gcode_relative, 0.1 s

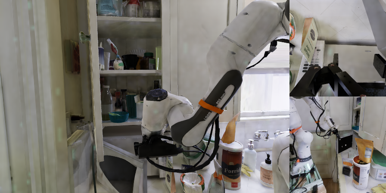R 468 100 247, 45 -22 -86, 44 90 0, 62. Camera -64 460 576, 84 -54 -8, -54 -84 -1

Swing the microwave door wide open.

G91 G1 X-1.8 Y7.5 Z-0.1 A0.0 B-0.2 C0.8 S61.8
